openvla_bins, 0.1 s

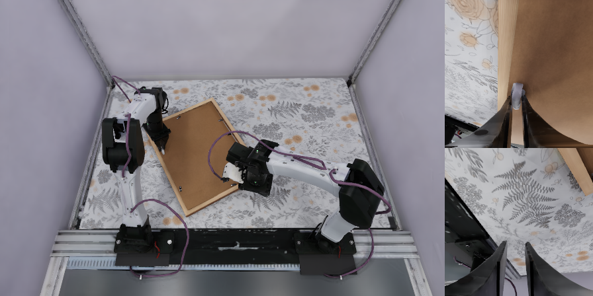R 141 145 894, 3 50 87, 24 -85 48, 21. L -248 -6 1061, -16 58 80, 79 -42 46, 9. Camera 959, -2 -49 -87

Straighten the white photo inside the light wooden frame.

128 128 128 128 128 128 62 128 127 127 129 128 128 0
